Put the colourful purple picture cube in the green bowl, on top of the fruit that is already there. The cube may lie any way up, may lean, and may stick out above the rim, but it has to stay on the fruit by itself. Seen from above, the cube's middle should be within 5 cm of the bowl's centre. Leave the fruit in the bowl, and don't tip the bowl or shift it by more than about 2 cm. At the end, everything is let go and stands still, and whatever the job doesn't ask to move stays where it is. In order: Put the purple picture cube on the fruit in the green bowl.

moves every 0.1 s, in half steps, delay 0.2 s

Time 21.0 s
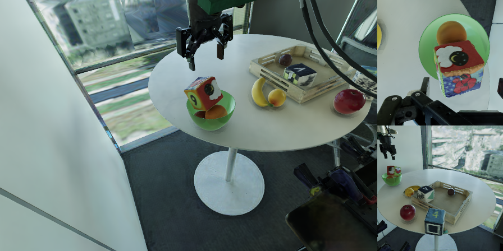C546 R507561361503600499414502450088e603464298

R494492494
R494494494
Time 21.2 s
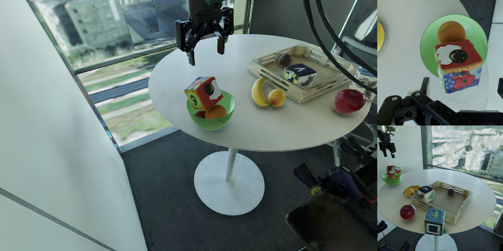C546 R508557362503600500414502450088e604463297

R494494494
R494494494
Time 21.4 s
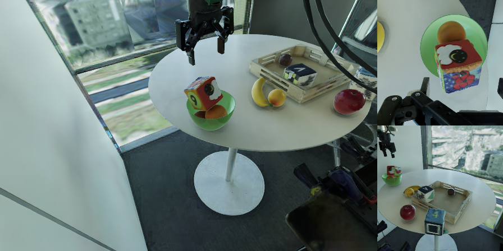C546 R508557361503600500414502450088e604463297

R495496496
R496498498
hold
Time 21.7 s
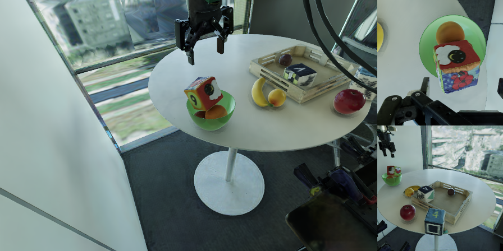C546 R507557361502600499414502450088e604463297

hold
hold
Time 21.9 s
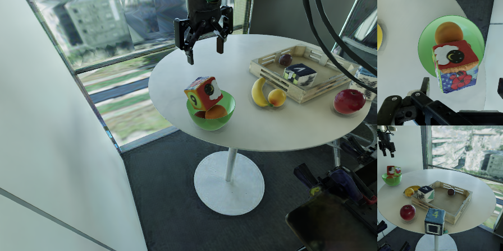C546 R507556361502600499413501450088e604463297

hold
hold
